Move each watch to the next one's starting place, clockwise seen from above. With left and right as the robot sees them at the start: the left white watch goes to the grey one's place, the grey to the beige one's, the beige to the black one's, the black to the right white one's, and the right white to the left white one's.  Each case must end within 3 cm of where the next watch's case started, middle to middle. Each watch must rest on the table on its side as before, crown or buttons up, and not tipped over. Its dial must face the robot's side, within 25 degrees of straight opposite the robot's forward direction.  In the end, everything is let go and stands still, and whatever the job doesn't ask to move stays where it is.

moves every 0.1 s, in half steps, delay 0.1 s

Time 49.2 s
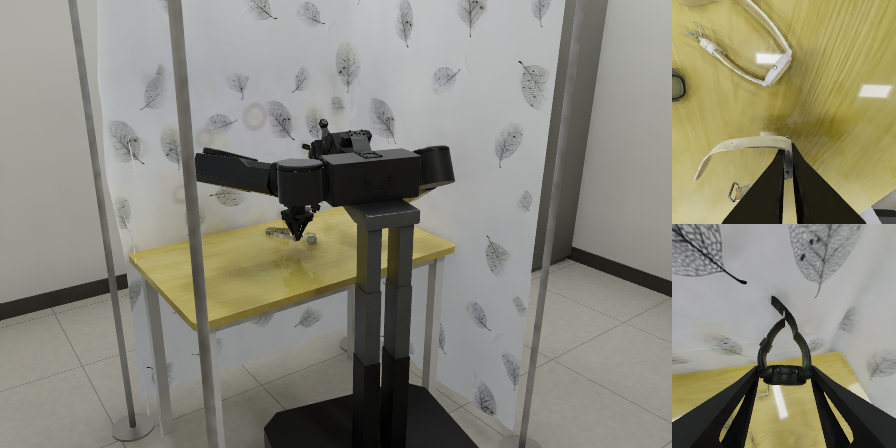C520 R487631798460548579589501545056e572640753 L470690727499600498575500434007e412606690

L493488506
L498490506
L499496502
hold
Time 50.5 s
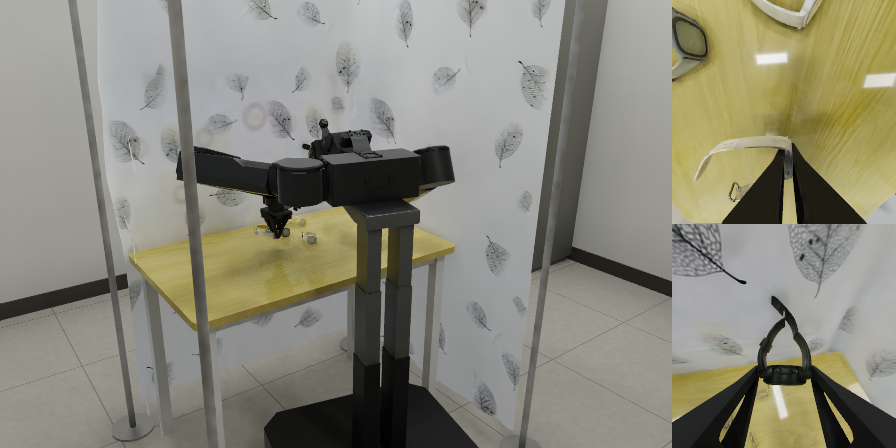C520 R487631798461548579589501545056e572640753 L453687725501600498567498426007e402602676

L410506499501508503494
L426506501
L433508501500500506494e484508470
L431506496500510504494e483508467
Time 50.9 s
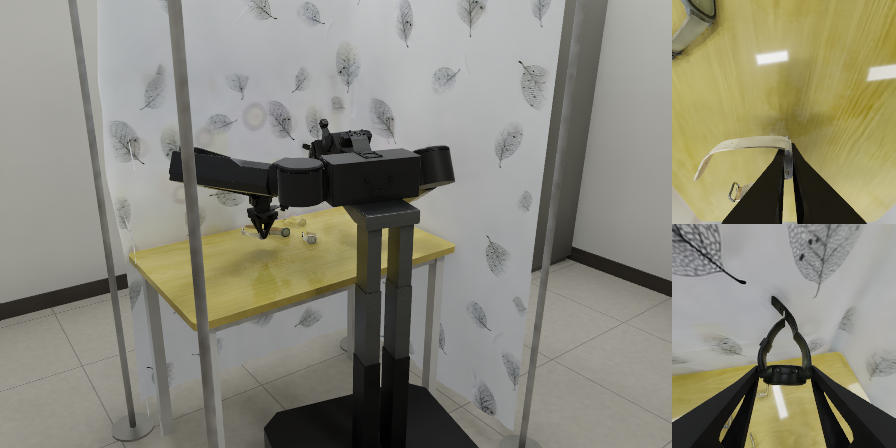C520 R487631798461548579590501545056e572640753 L441687724501600498562498421007e399600670

L415506496502506501494
L433514495
L437512496499500504494
L431512494499510504494
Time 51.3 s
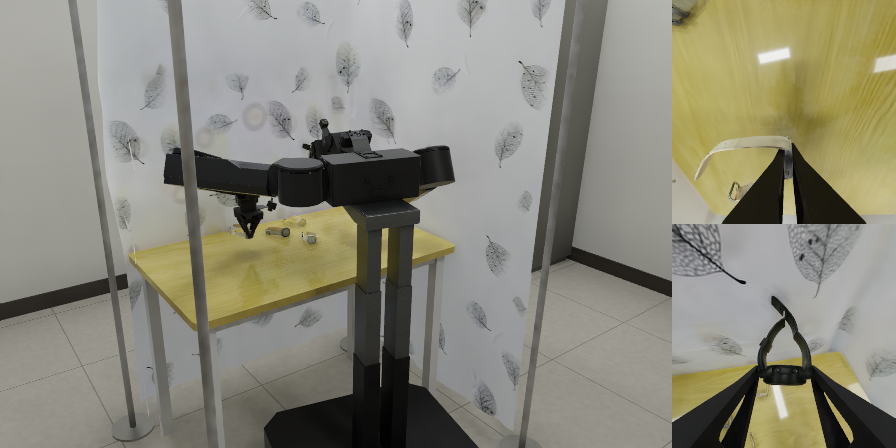C520 R487631798461548579590501545056e572640753 L429686723500600499557499418007e396600664

L413510496499508504494
L410516494499502504494
L420522496500502504494e493516484
L452538496e495528496
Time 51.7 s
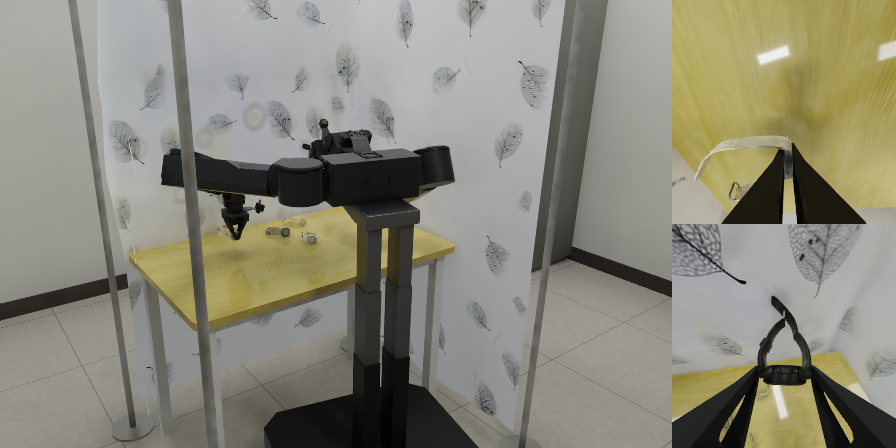C520 R487631798461548579590501545056e572640753 L417687722500600500549500413007e395601661

L478556496
L495558491
L497546492
L498528499497500501530
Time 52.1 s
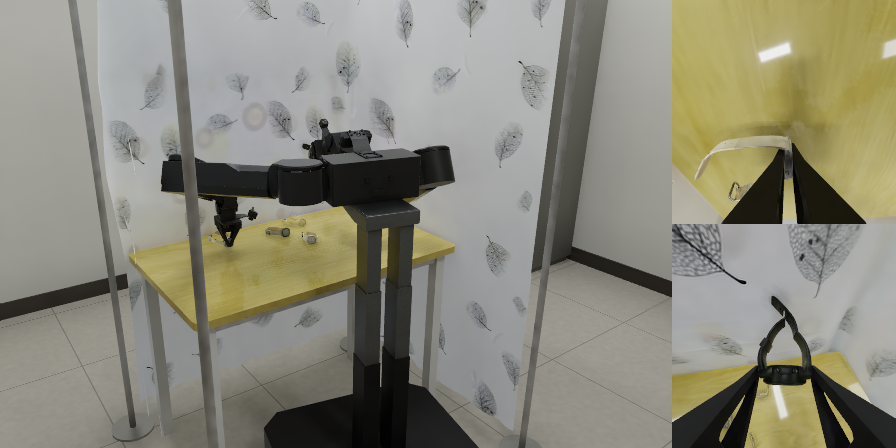C520 R487631798461548579590501545056e572640753 L412694721500600500550500413007e395605660

L503520499497500501530
L504516500497500501524
L505516498497502501505
L505508498
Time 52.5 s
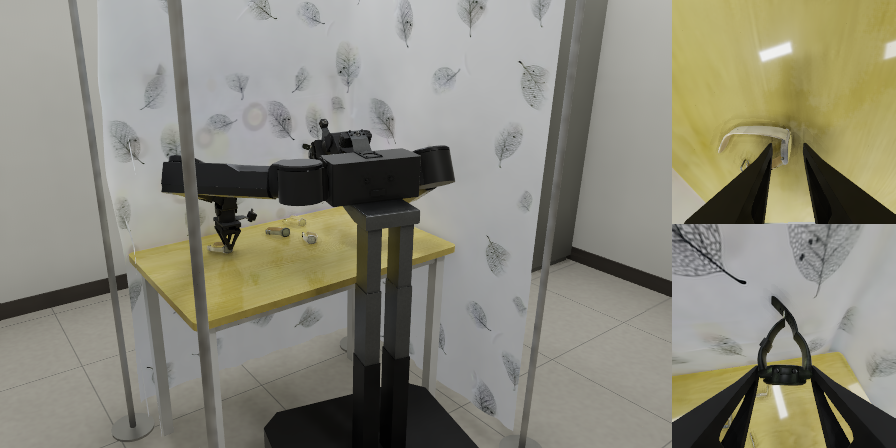C520 R487631798461548579590501545056e572640753 L411695722499600500551501414035e395605661

L506500496
L505474498
L504448501
L502432505
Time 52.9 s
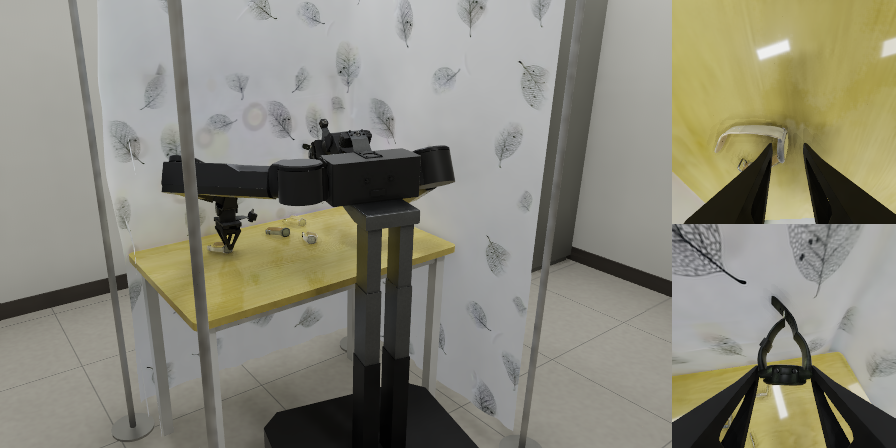C520 R487631798461548579590501545056e572640753 L412693721499600498550499414035e395604660

L496430505
L496460499
L498484499
L500500496
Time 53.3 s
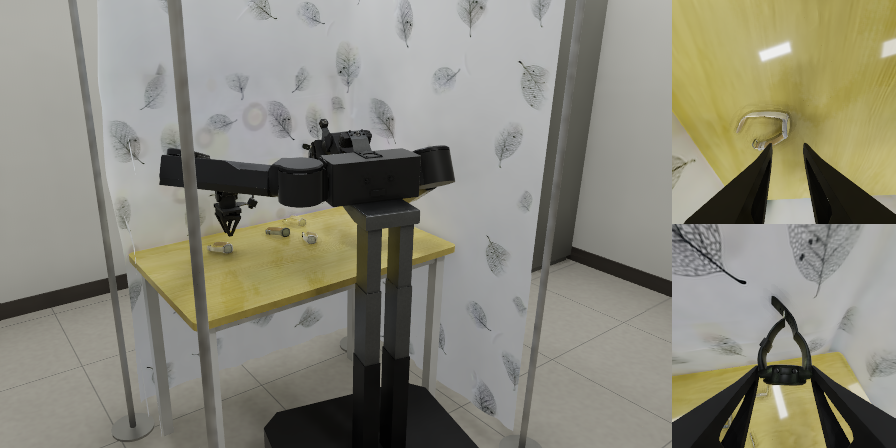C520 R487631798461548579590501545056e572640753 L412682722499600500550500413035e394599658

L500500496
L497500497
L497500497
L497500497
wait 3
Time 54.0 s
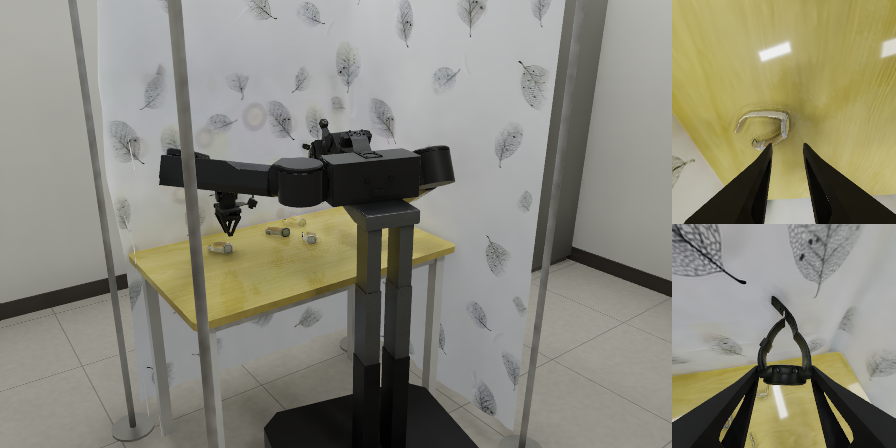C520 R487631798461548579590501545056e572640753 L412682722499600500550500413035e394599658

hold
L523498507501504498500
L548500515500508494500
L571500522501514492500
L584502527501518492500
L590502527501518492500
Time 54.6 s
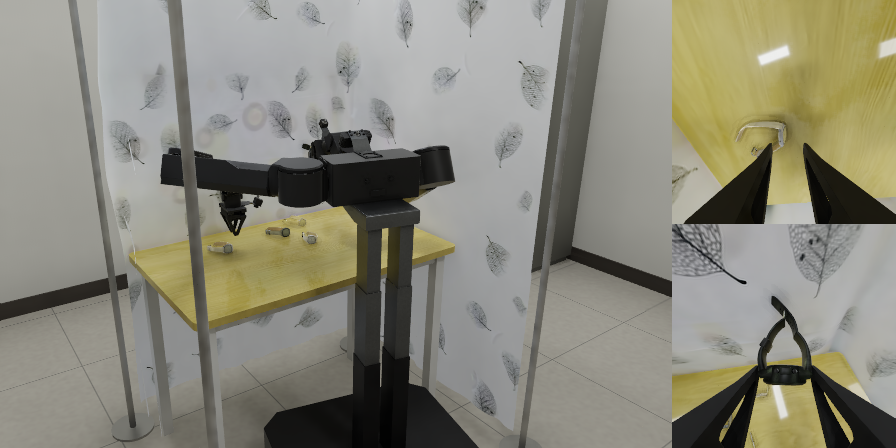C520 R487631798461548579589501545056e572640753 L419682724501600500546500411035e395599661

L564504519500512494500
L563506514500512494500
L571508517501512492500e512522530
L591508521500516489500e518526542
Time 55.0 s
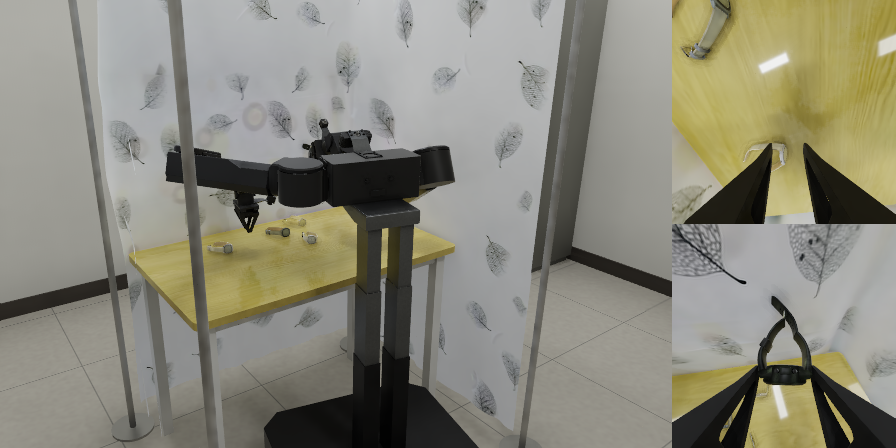C520 R487631798461548579589501545056e572640753 L429681728504600502540500408035e398599666

L572512514499512491500
L566510513499512493500
L571510516499514491500
L589512520500516489500
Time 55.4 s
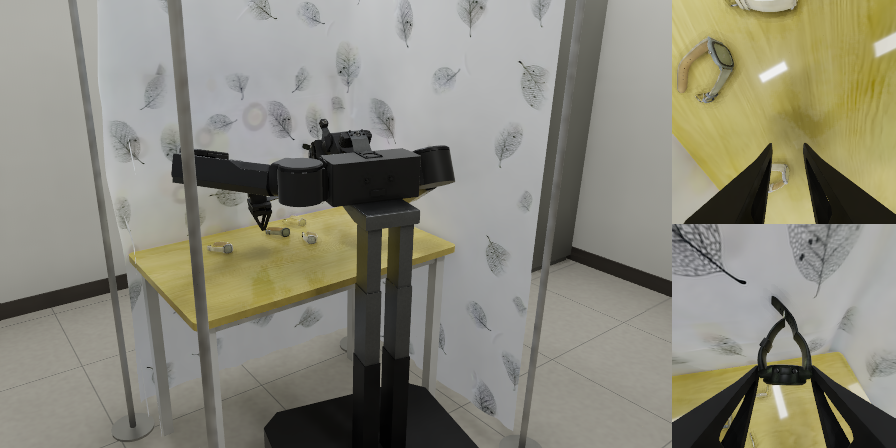C520 R487631798461548579589501545056e572640753 L441681732508600503533500406035e400601672

L568512514499512491500
L565510511499512493500
L571510516499512491500
L590510518500516489500
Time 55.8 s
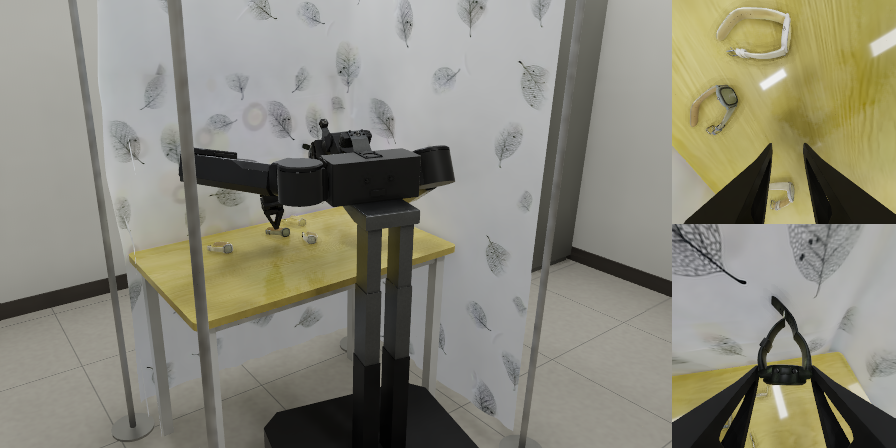C520 R487631798461548579589501545056e572640753 L452681735513599503525500403035e404603679

L568510514499512493500
L561510514499510493500e523530533
L568510519499510491500e528534537
L582512522500512489500
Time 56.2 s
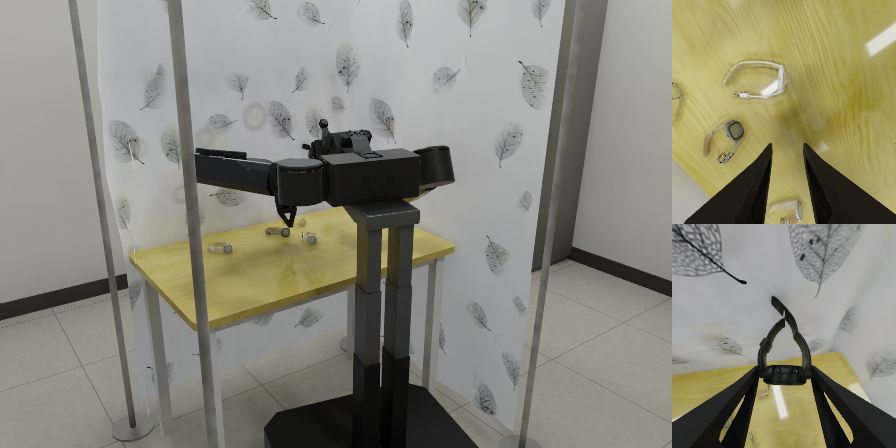C520 R487631798460548579589501545056e572640753 L465680739517598503517500402035e409605686

L565512515499510493500
L549514513499508493500
L540518512500506494500
L540520512500506496500
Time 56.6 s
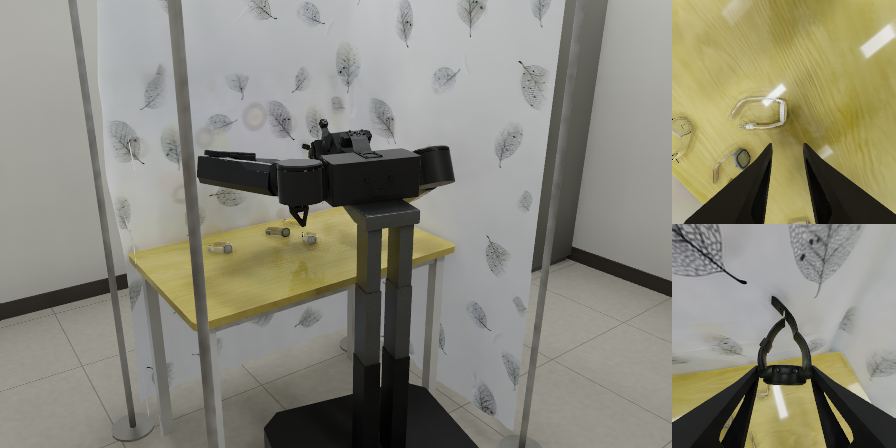C520 R487631798460548579589501545056e572640753 L475681742522598502510500401035e413607692

L541518510500508496500
L527514509
L516520504
L512524503
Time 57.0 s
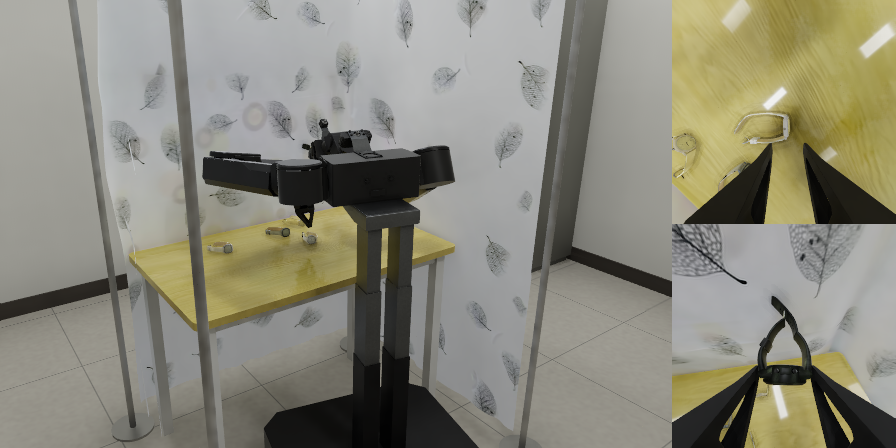C520 R487631798460548579589501545056e572640753 L480682743523597502507501400035e416609695

L514528501
L516528502
L516526502
L514526501
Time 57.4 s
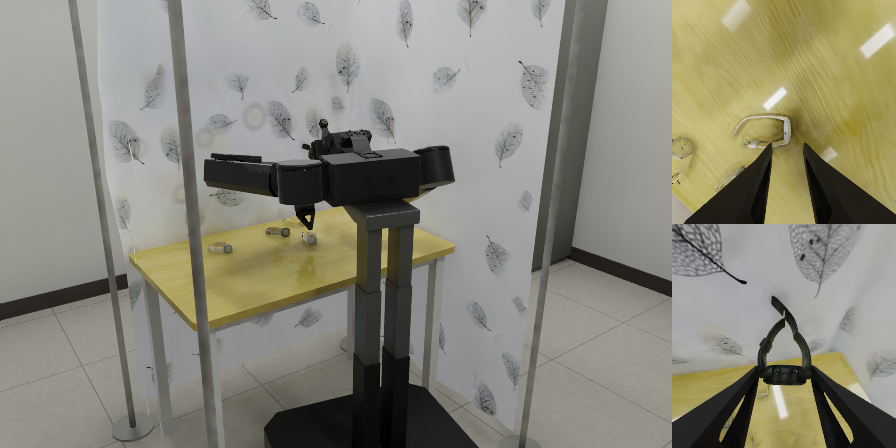C520 R487631798460548579589501545056e572640753 L481685743523597502507501400035e417611695

L513520501
L511516500
L511514500
L511514500
